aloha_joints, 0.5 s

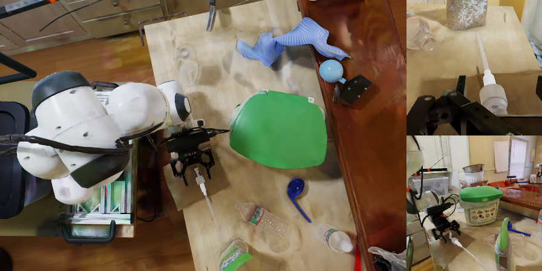R joints 5 11 24 -159 -78 100 -11, 339 -76 41, 30 -91 -29, -95 -31 0, 78. Camera 355 -10 1139, 0 8 -100, 100 1 0
[0.088, 0.194, 0.411, -2.773, -1.359, 1.747, -0.185, 0.88]

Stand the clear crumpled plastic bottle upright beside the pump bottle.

[0.036, -0.111, 0.415, -2.871, -1.289, 1.945, -0.417, 0.89]
